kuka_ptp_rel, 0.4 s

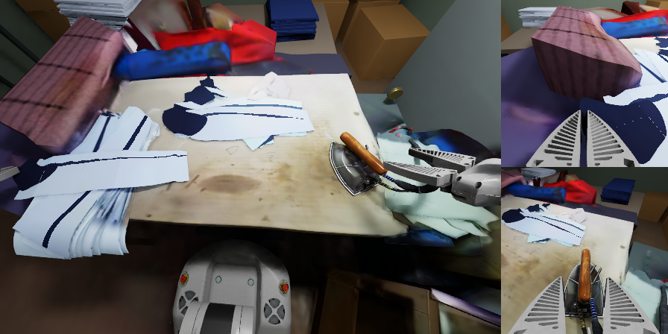R joints -81 -67 38 -100 42 -42 46, 519 -468 172, 65 35 -67, 47 -88 0, 74. L joints 58 57 -32 -53 -19 19 -57, 480 728 78, 78 -7 -63, -9 -100 0, 8. Camera 290 -116 561, 44 7 -90, 6 -100 -4

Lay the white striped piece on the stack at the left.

R: GRIP(75.1)
L: PTP_REL {A1 -0.04, A2 0.11, A3 0.19, A4 0.13, A5 -0.18, A6 -0.08, A7 0.08}
L: GRIP(0.6)
